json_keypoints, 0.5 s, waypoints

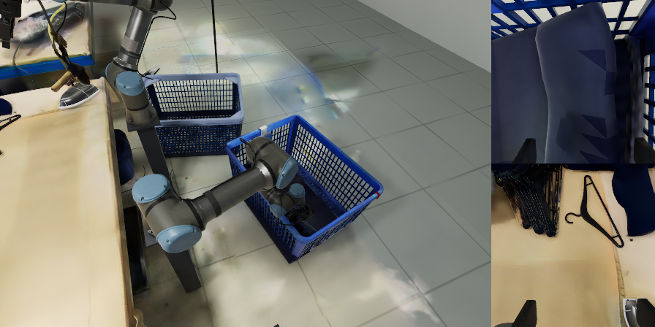R 375 -379 426, 49 0 -87, 2 -100 1, 88. L -680 296 -467, -19 7 -98, 97 19 -17, 88. Camera -88 878 911, -25 -60 -76, -93 37 2
{"right": {"points": [315.9, -379.3, 530.2, 373.6, -325.2, 425.2, 375.9, -432.7, 426.1]}, "left": {"points": [-657.6, 287.5, -349.8, -628.2, 306.1, -476.6, -732.1, 285.1, -458.2]}}

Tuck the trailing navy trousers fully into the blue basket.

{"right": {"points": [316.0, -379.3, 530.2, 373.6, -325.2, 425.2, 375.9, -432.7, 426.1]}, "left": {"points": [-655.4, 288.4, -374.8, -631.1, 305.8, -502.9, -734.2, 284.8, -480.1]}}
